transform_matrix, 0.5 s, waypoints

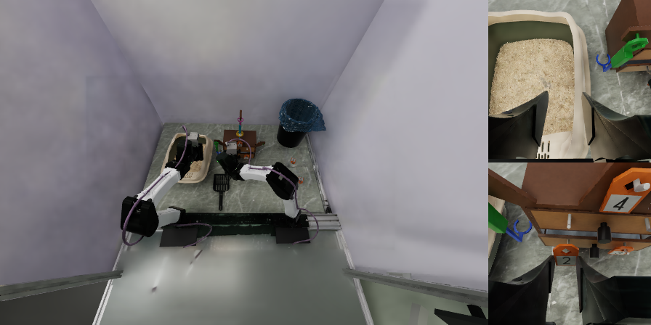R 374 37 111, 92 1 -38, 2 -100 2, 31. L 362 230 175, 86 -9 -49, -10 -100 1, 45. Camera -164 2 957, 50 -5 -86, -2 -100 4
right matrix: 0.382 0.019 0.924 0.374 0.029 -1.000 0.008 0.037 0.924 0.023 -0.382 0.111; gripper: 0.031
left matrix: 0.493 -0.099 0.864 0.362 -0.043 -0.995 -0.089 0.230 0.869 0.007 -0.495 0.175; gripper: 0.045

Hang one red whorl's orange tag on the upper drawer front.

right matrix: 0.324 -0.027 0.945 0.390 -0.016 -1.000 -0.023 0.035 0.946 -0.008 -0.325 0.134; gripper: 0.020
left matrix: 0.495 -0.103 0.863 0.362 -0.046 -0.995 -0.092 0.230 0.868 0.006 -0.497 0.175
